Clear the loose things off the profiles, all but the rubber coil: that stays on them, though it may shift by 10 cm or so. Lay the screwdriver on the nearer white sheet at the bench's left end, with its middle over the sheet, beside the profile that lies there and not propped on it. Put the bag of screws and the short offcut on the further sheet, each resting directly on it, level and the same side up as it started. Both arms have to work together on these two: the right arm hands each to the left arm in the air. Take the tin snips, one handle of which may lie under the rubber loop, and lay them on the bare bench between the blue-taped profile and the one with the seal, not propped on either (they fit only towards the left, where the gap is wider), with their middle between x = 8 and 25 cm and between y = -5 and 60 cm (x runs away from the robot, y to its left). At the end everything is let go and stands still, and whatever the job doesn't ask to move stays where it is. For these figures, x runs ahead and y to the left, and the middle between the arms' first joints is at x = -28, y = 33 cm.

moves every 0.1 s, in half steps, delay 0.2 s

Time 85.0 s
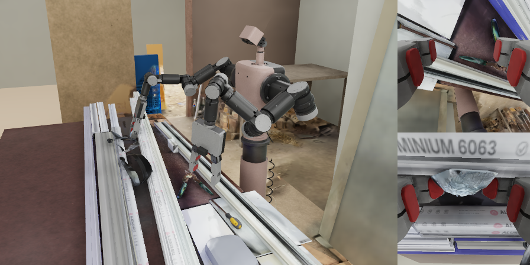C520 R387710821469595493522500403042e479619829 L501677607494597524427479566106e556612588

hold
hold
hold
R498500499500500500507
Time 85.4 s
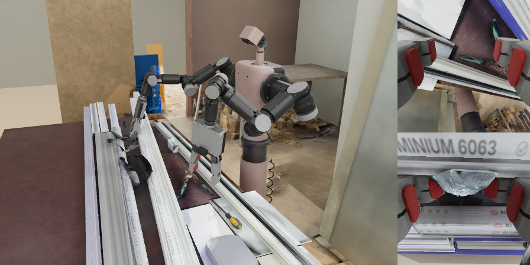C520 R387710821469595493522501403040e479619829 L501677607494597524427479566106e556612588

hold
R500500500500498500511
hold
R501500498500500500511
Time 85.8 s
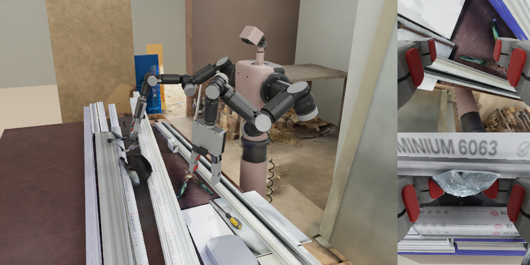C520 R387710821469595493522500402042e479619828 L501677607494597524427479566106e556612588

hold
R500500500500500500510
hold
R500500500500500500509
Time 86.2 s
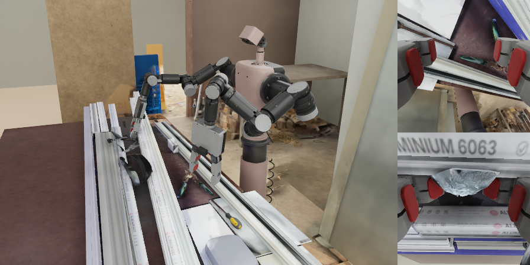C520 R387710821469595493522500403044e479619828 L501677607494597524427479566106e556612588

hold
R500500500500500500508
hold
R500500500500500500507
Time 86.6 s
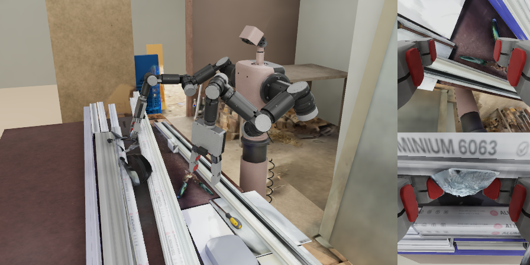C520 R387710821469595493522500403046e479619829 L501677607494597524427479566106e556612588

hold
R500500500500500500506
hold
R500500500500500500505
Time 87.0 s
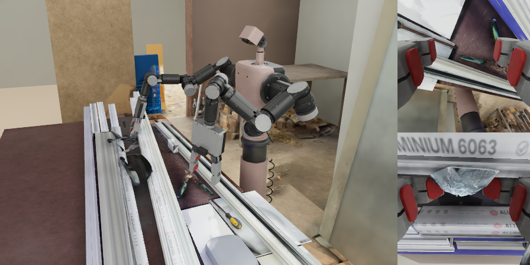C520 R387710821469595493522500403048e479619829 L501677607494597524427479566106e556612588

hold
R500500500500500500505
hold
hold
